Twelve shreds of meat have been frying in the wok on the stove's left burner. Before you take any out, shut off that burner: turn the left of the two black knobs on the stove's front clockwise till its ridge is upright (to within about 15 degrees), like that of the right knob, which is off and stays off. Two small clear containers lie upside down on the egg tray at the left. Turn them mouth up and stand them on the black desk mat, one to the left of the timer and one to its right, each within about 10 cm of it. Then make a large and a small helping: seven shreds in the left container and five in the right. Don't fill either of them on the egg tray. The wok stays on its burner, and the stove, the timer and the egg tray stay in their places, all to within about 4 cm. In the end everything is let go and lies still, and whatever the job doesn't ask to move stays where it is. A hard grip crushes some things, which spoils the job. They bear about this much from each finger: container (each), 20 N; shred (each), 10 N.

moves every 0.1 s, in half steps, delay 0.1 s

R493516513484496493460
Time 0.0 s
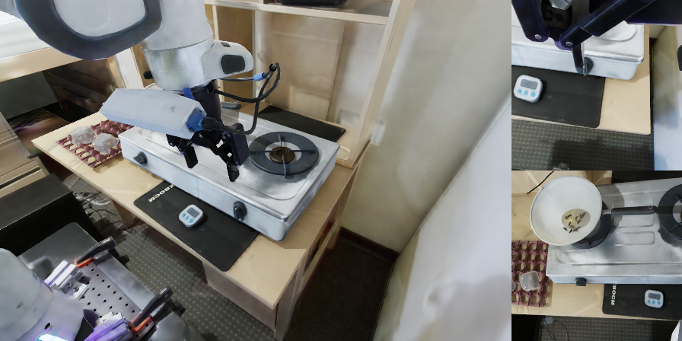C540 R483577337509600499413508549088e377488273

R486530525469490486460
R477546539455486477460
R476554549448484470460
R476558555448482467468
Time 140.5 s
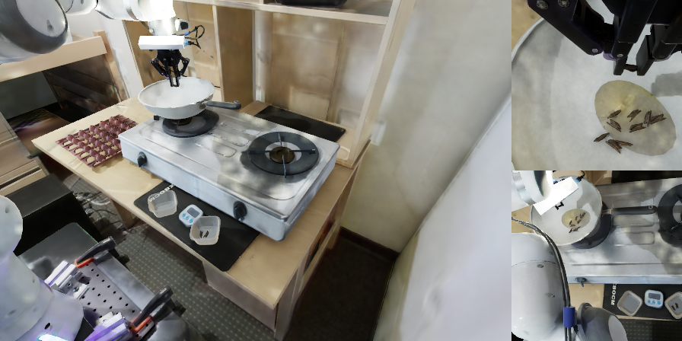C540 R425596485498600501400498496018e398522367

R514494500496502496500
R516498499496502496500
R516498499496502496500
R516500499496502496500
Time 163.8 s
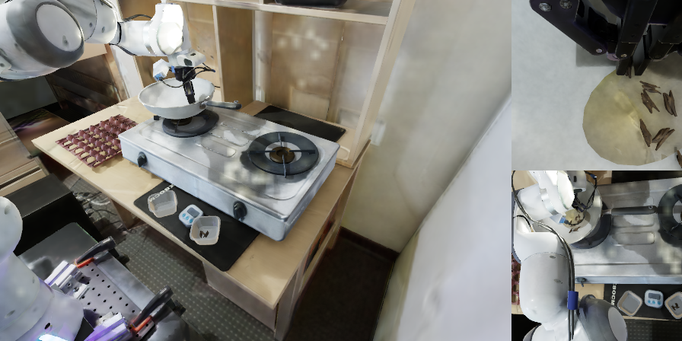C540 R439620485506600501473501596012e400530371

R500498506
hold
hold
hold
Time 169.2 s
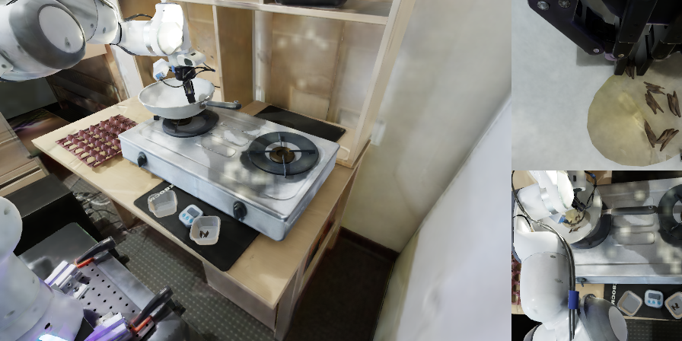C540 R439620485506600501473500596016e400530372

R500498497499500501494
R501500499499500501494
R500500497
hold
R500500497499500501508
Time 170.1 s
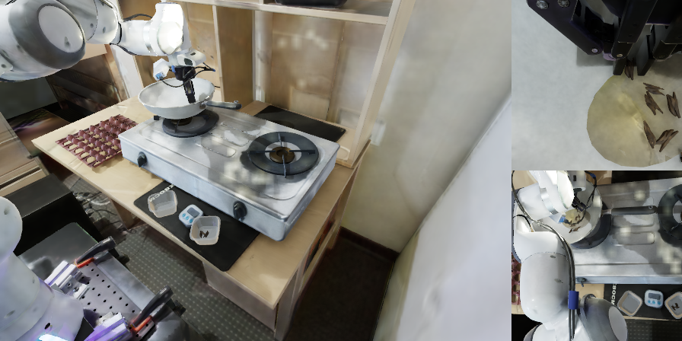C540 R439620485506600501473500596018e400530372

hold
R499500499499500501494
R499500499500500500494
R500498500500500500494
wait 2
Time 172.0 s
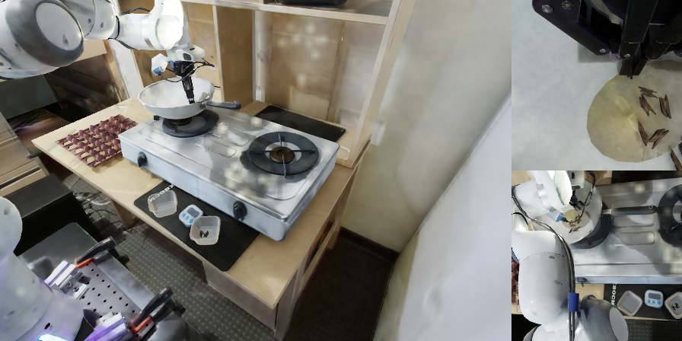C540 R438614485505600501473500596007e400529371

R506402500501500501500
R506422500501500501500
R504440501
R503462503
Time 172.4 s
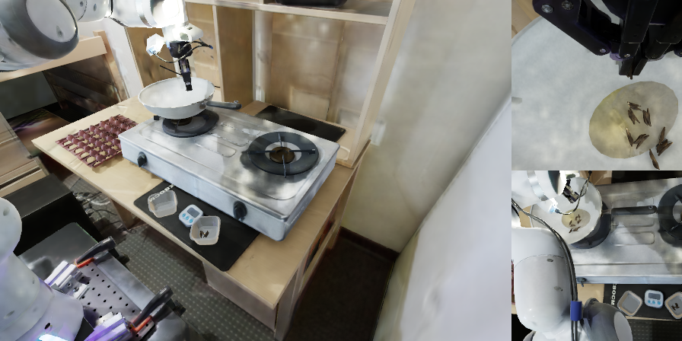C540 R438599485503600502474499596007e401525369

R503478503
R503492506
R504498504
R504502504
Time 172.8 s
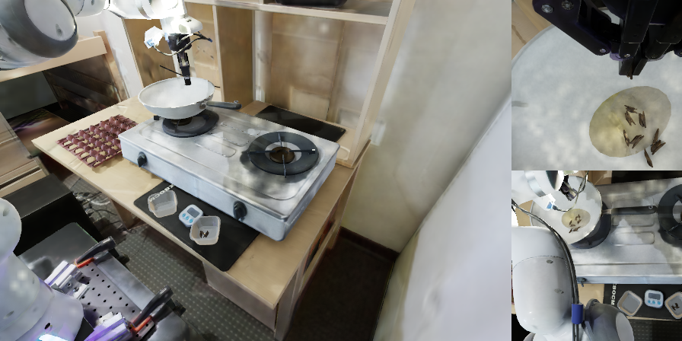C540 R438595485502600502474499596007e402524368

R504502504
R504504504
R504504504
R504504504
R504504504
R504504504
R504504504
R504504504
R503502503
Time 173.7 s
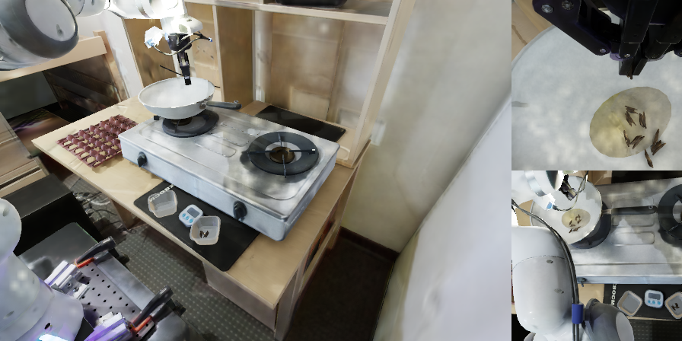C540 R438595485503600502473499596007e402524368

hold
hold
hold
hold
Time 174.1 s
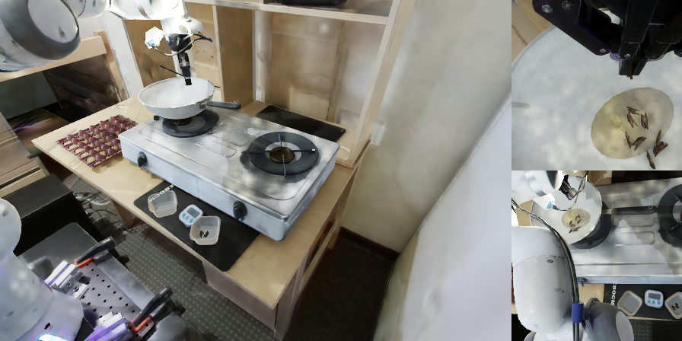C540 R438595485503600502473499596007e402525369

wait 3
R497496469499500501500
R496492439
R493488394500498503500
R488480357500494503500
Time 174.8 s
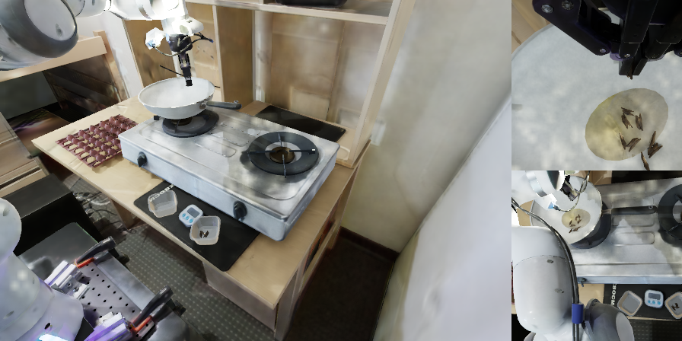C540 R440595483504600501474500597007e401522367

R487480327501492504500
R487484308501490507500
R490498299503488508500
R494512298503486508500
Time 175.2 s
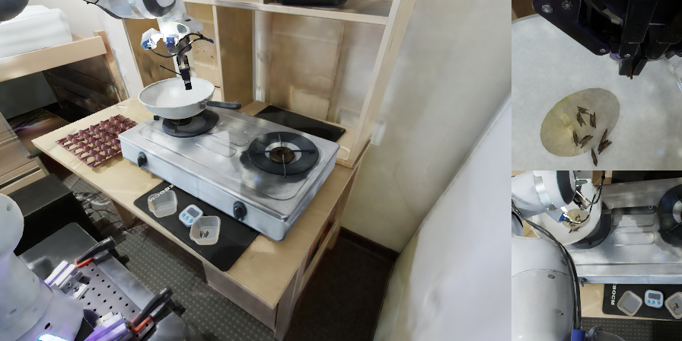C540 R443592465505600499474502596007e398506354

R498526302504486507500
R498536308506488506500
R499546318506488506500
R499554323506488506500
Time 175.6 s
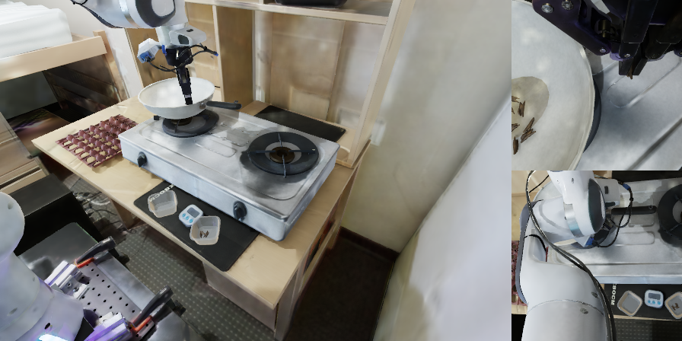C540 R448594440503600497471503596007e399493336

R502558332508488506500
R504560336508488506500
R506560339510490504500
R509560342510490504500
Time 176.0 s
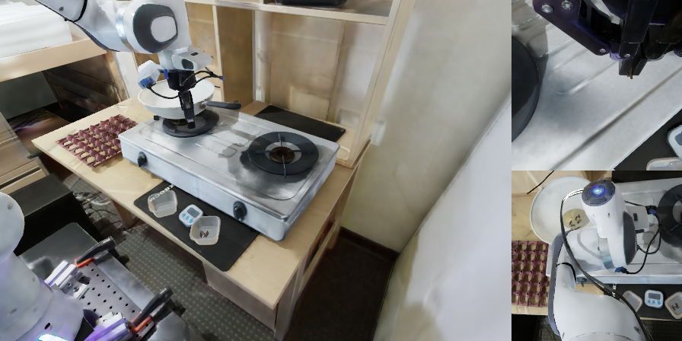C540 R453602417502600496469504595007e401487322

R511558343510490504500
R509558344510490504500
R508558349510490504500
R506558353510490504500
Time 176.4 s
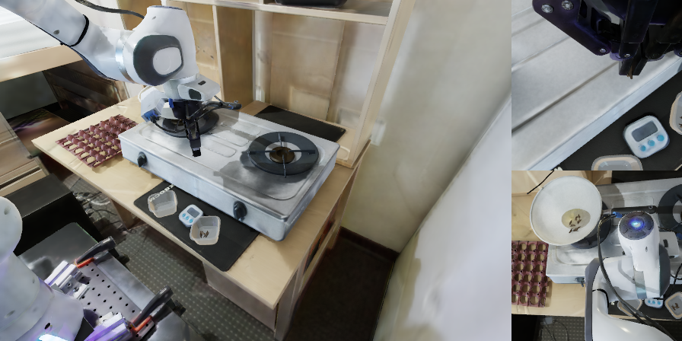C540 R460611394502600496468505595007e404485310

R505564363510488504500
R503570373511488503500
R498578393511490503500
R495582407511490503500
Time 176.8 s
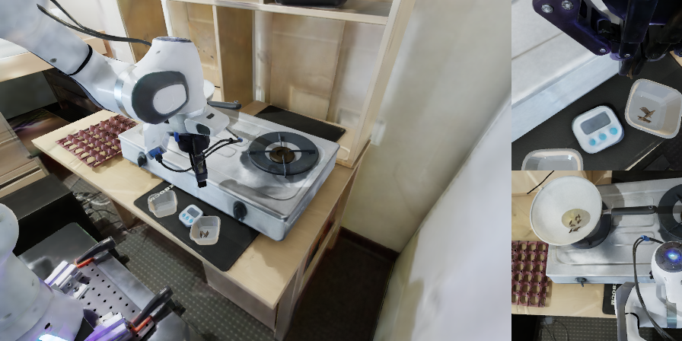C540 R465621373501600496467504594007e406484303

R490580428508490503500
R493580442507490501500
R493572459506492500500
R493566467506494500500
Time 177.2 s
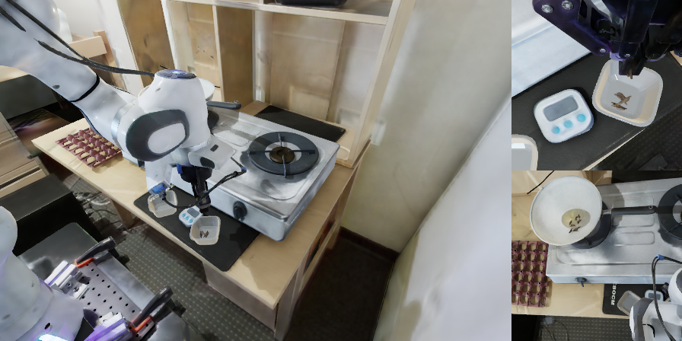C540 R467631362500600498464502593007e408484303

R492552477506494500500
R490542484504496499500
R489528491
R486518497
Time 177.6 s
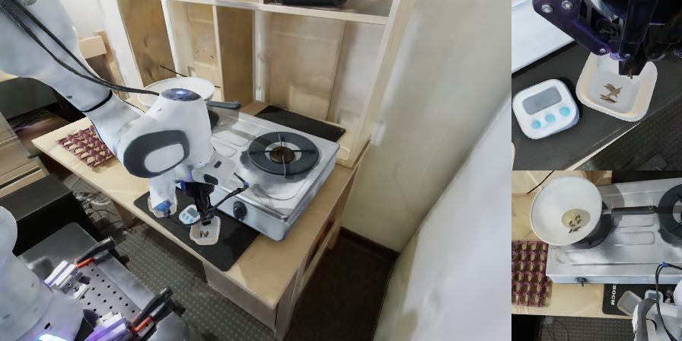C540 R468637358500600498463502593007e409485310

R484512501506496500500
R483508503506496500500
R483508503506496500500
R483508503506498500500
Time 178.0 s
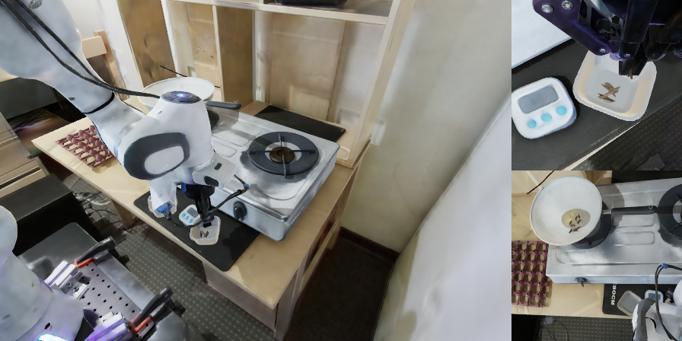C540 R468638357500600497463502593007e409486312

R484508501
R487506499
R493502499
hold
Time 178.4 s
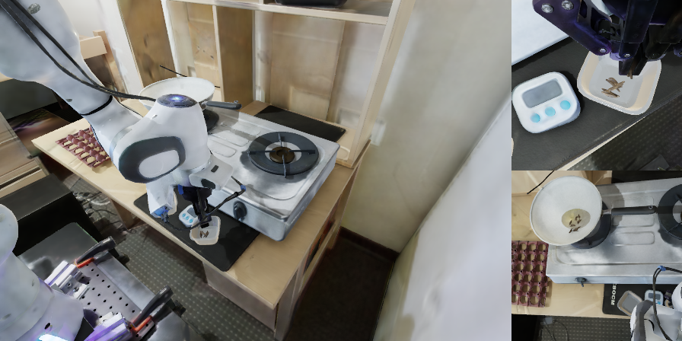C540 R466639358500600499462501592007e409486312

hold
hold
hold
hold
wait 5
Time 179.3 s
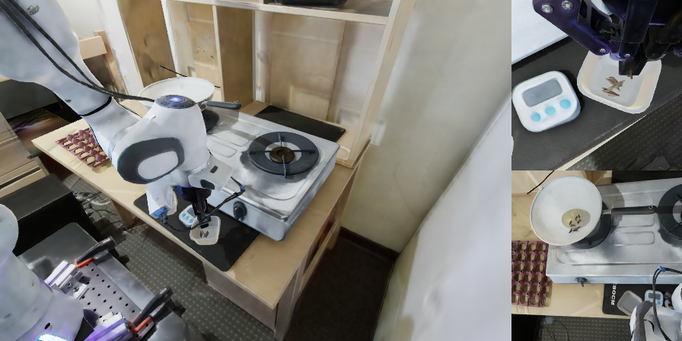C540 R466639358500600500462500592007e409486312

R500514500
R500528500
R501538499
R504548496
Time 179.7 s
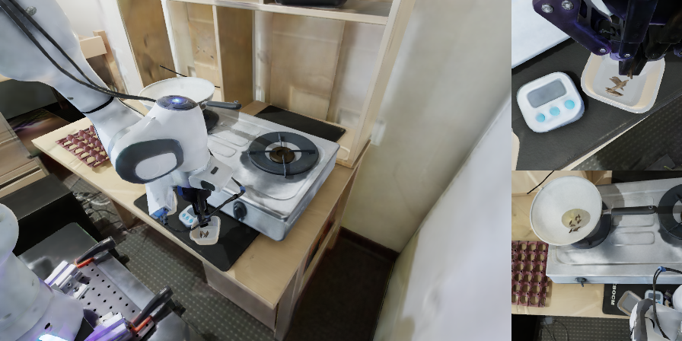C540 R466640358498600502463497593007e409486313

R506546494493496496500
R510542493493496496500
R514532492493498496500
R517522492494498497500
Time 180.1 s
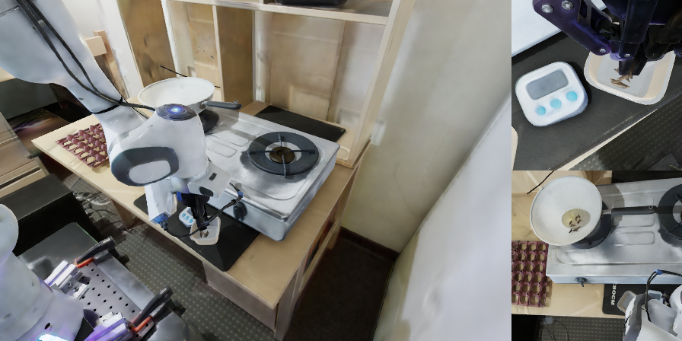C540 R464644359499600502462497592007e408487319

R517514492494498497505
R514510494496500499505
R513510496
R513510496
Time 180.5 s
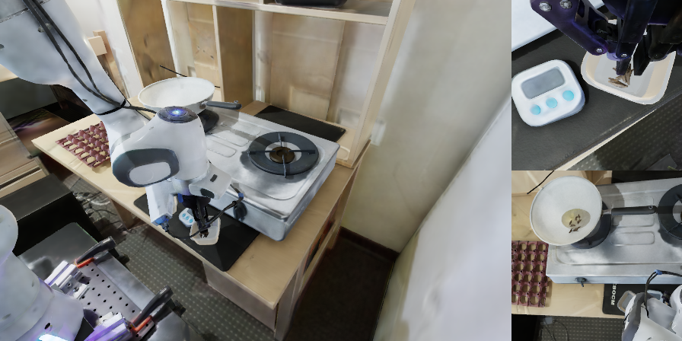C540 R465645358499600501462498592012e409488321

R510480493
R504450493
R496404504496500499500
R480366520
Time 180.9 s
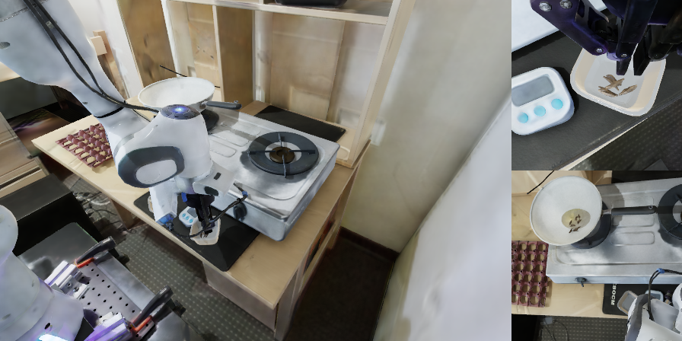C540 R468643357502600498460503592012e409487318

R463350556503502503500
R456346580504502501500
R451366602500502500500
R450390611494500497500
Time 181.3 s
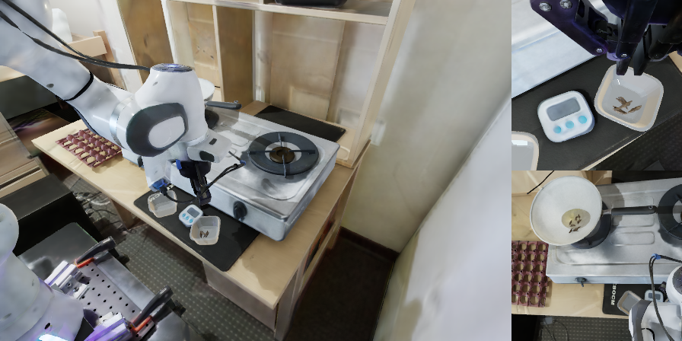C540 R466625366502600498459502591012e407484299

R450416620490500496500
R450436628489500494500
R450448634487502496500
R453454637486504497500
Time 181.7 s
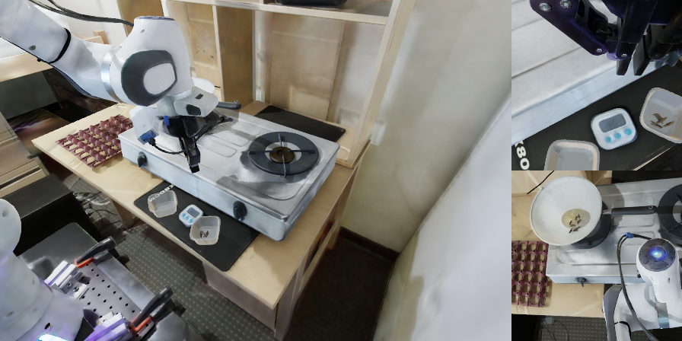C540 R459610385504600499456503590012e405484298

R457458638484504496500
R461458640484504496500
R463456641486504494500
R464454643486504494500
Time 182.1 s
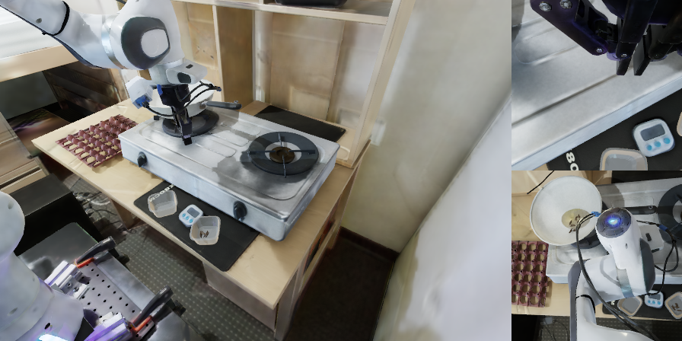C540 R451603406505600496455506589012e402485311

R464456645486504494500
R464456645484504493500
R467464648484504493500
R468472653484504490500
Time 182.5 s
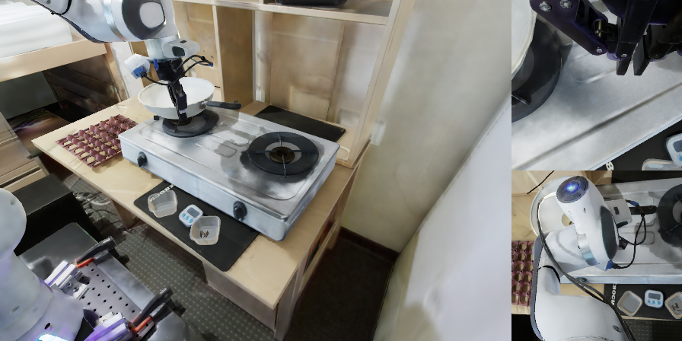C540 R445596427506600493453509588012e399489327

R472484657483502489500
R477494661483502489500
R481506660482502487500
R486516660482502487500
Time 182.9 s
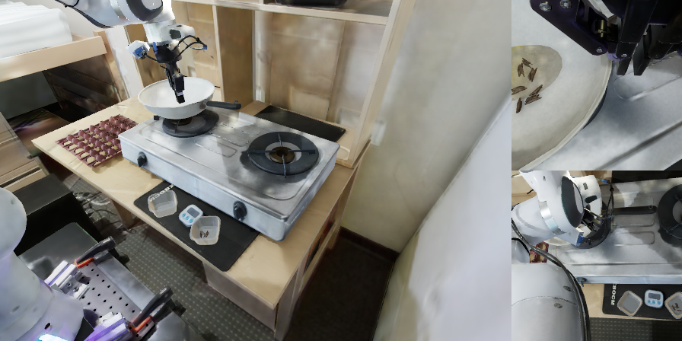C540 R439593448510599488451515586012e396499346

R494534644485502487500
R499548633486502489500
R505558605489504489500
R507562578493504490500
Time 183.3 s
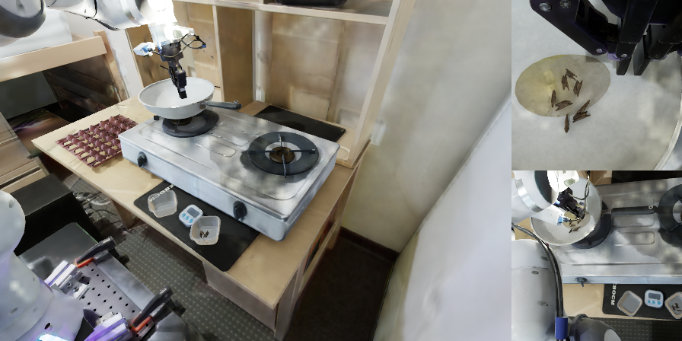C540 R437601467513597481450523583012e396518364

R508552551496504490500e522602551
R507546527497506492500
R507528510499508493500
R511512500499508493500
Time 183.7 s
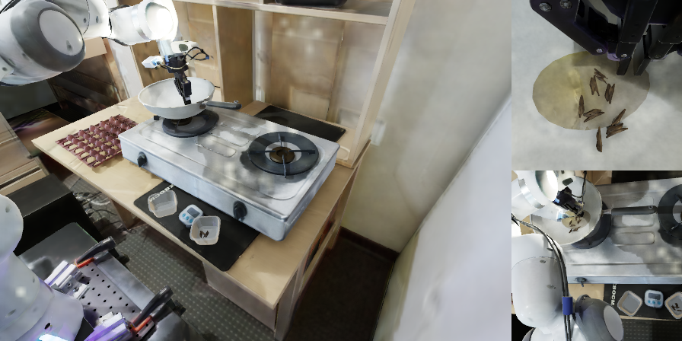C540 R437613474515597479449526582012e398533373

R510500499500506492500
R508492500501506493500
R507492501501506493500
R507494501501506493500
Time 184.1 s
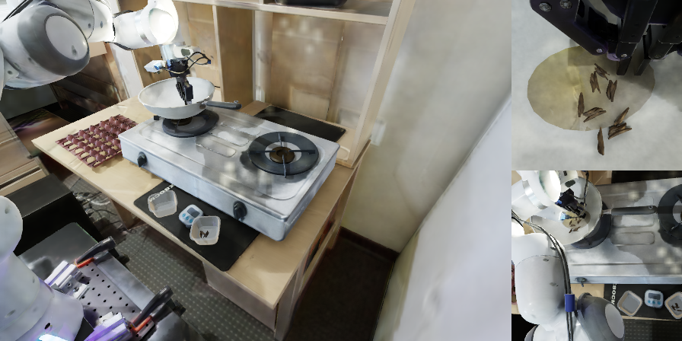C540 R438615474514596478449526582012e399534373

R506496500501506493500
R506496500503506492500
R506496500503506492500
R504494499500506492500
R503492497500506492500
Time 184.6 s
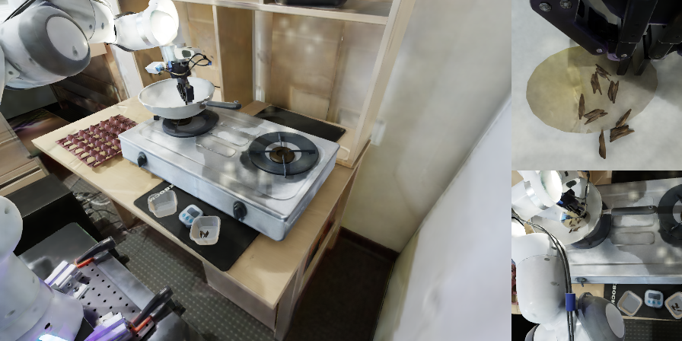C540 R439617474514597478449526582012e399535374

R503492497500506492500
R503490497500506492500
R503490497500506492500
R504488499500506492500
R504488499500506492500
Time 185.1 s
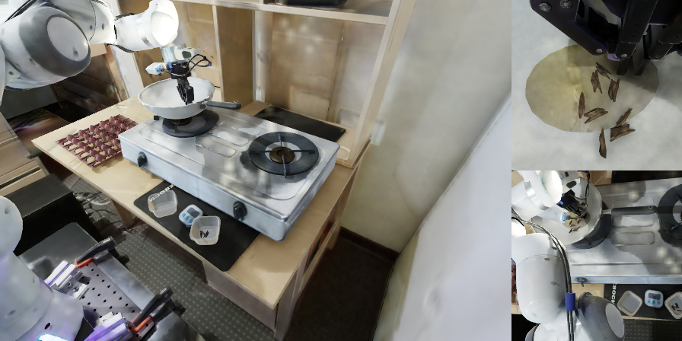C540 R439617474514597478450526582012e399535374

R504488499500504492500
R501488499500502494500
R499490499
R497490500
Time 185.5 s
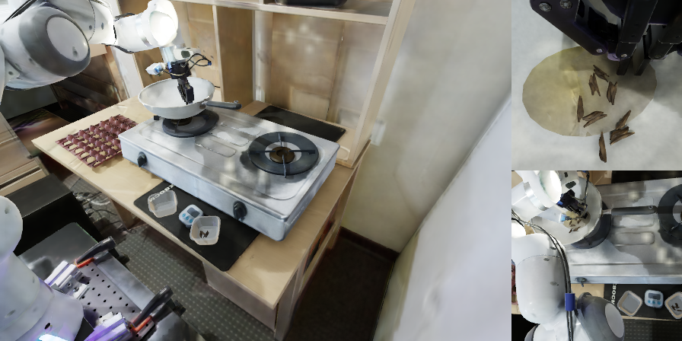C540 R439617474517596478452528583012e399535374

R499492499
R500494497
R500498497
R501500496
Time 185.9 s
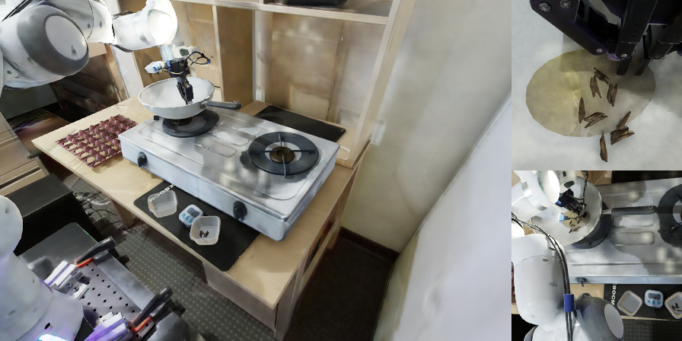C540 R439616474517596478452527583012e399534373

R500502494
R500502494
R500502494
hold
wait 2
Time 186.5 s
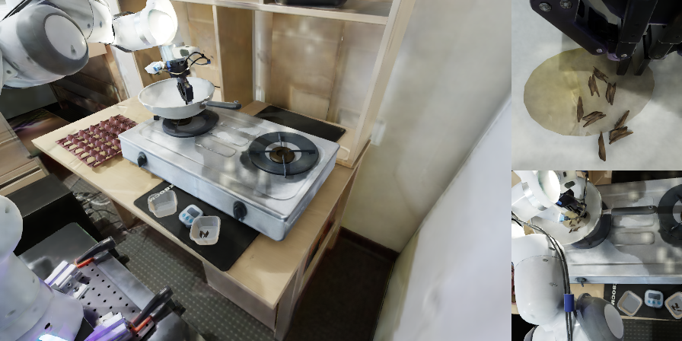C540 R439616474517596478452528583012e399534373

hold
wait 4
R501508501
R503512500
R503512500
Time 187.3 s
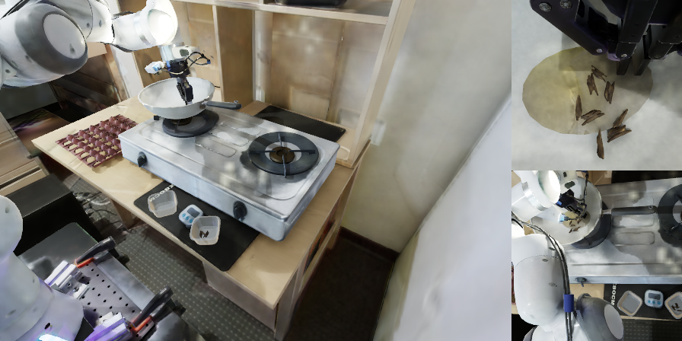C540 R439616473517596478452528583012e399534373

R504516501
R504518501
R503514503
R503510503
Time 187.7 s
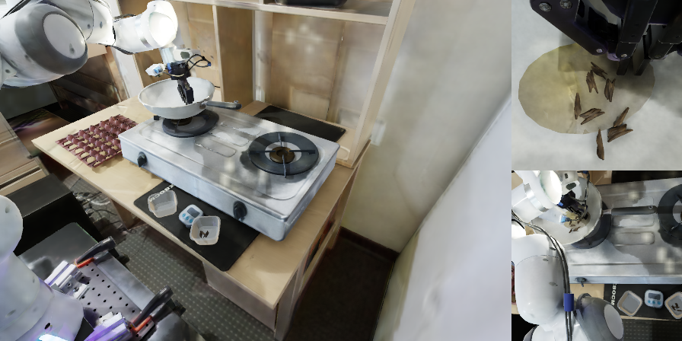C540 R439618473517596477453528583012e399534373

R501506504
R501504504
R501504504
R501504504
R501502504
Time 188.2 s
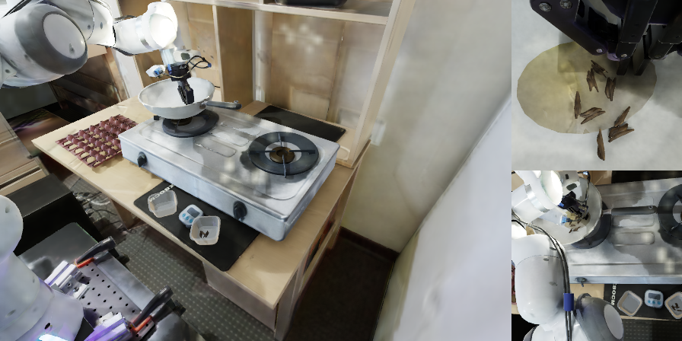C540 R440618473517596478453528583012e398534373

hold
hold
R497504508506500506500
R493506513511500514500
R487506515517500517500
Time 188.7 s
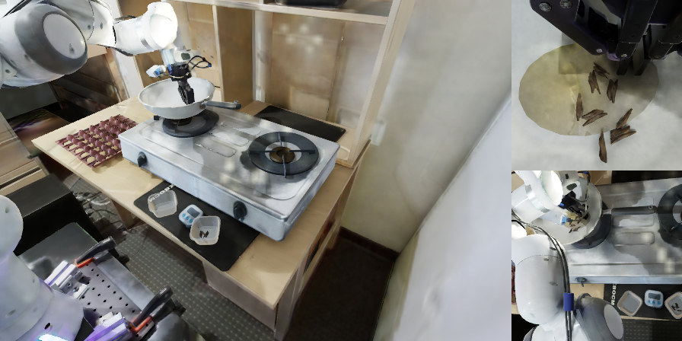C540 R440619474517596479452527583012e399533373

R484504513521502521500
R483500511525502523500
R480500508525502523500
R477500506523502523500
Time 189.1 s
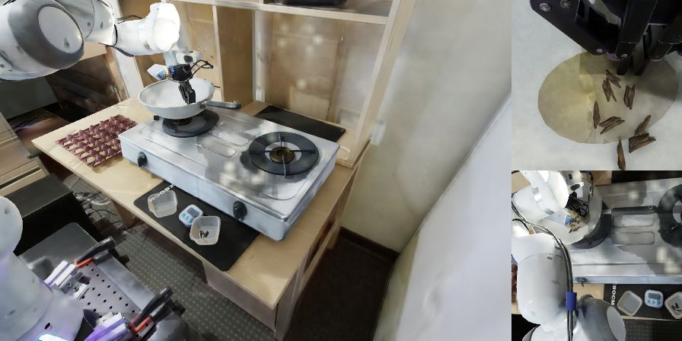C540 R439620478511599490450515585012e399530371

R476500504518502521500
R477500506513502518500
R479500507508502517500
R480498511506502514500
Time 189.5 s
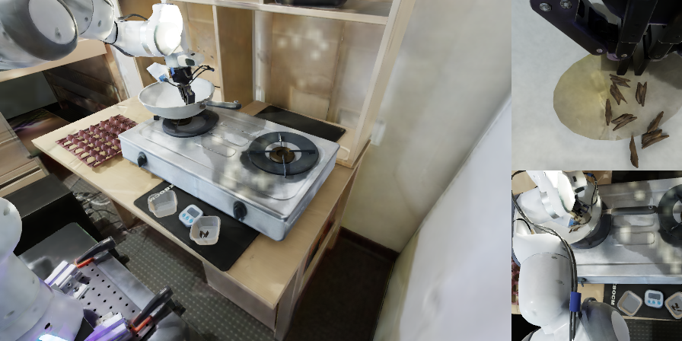C540 R437620480505600498449504586012e400525369

R482498515504502510500
R484498518503502508500
R483498523501502507500
R489498520503504506500
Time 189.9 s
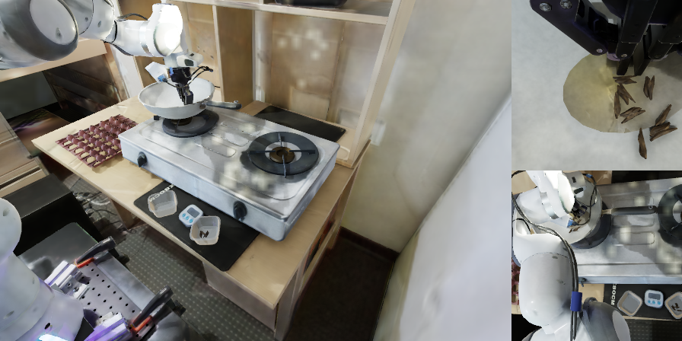C540 R434620481502600499448502586012e400525369

R494500517501504507500
R499480513500504506500
R501458510500504506500
R501428510500506506500
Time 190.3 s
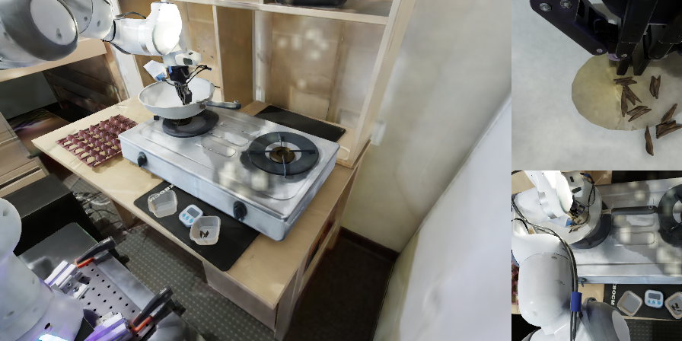C540 R433619482502600500448501585012e400525369

R503404503497506506500
R501392499497506506500
R501392496497506506500
R503410494497506503500
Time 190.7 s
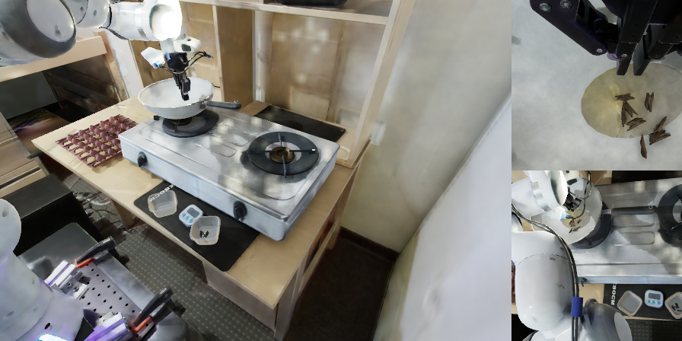C540 R433607483501600502448499585012e400523368

R503428494497506503500
R504452493494506503500
R504468493494506503500
R506482494496506501500
